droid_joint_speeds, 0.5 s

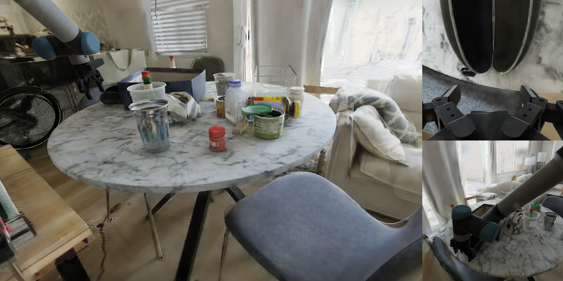R joints -152 -57 100 -144 -90 90, 525 425 42, 17 8 -98, -87 -45 -19, 85. Camera 100 -651 264, 68 58 -45, 62 -78 -6

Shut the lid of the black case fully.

[-0.08, 0.00, 0.04, -0.04, 0.01, -0.08, 0.00]
